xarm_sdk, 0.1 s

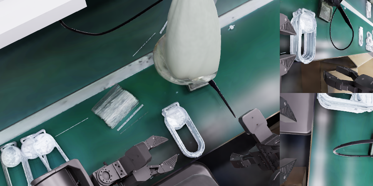R 103 -320 50, 20 -1 -98, 8 -100 2, 81. L 209 -112 98, 3 -77 -64, -100 -2 -2, 45. Camera 146 11 1051, 25 -14 -96, -49 -87 0
right.set_servo_cartesian([102.7, -320.1, 50.2, 178.6, -11.7, 4.6])
right.set_gripper_position(642)
left.set_servo_cartesian([209.0, -112.4, 97.6, -177.9, -50.3, -90.5])
left.set_gripper_position(351)

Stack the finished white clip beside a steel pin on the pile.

right.set_servo_cartesian([102.7, -319.9, 50.2, 178.6, -11.7, 4.6])
right.set_gripper_position(643)
left.set_servo_cartesian([227.0, -84.4, 95.7, -177.7, -48.7, -89.6])
left.set_gripper_position(408)
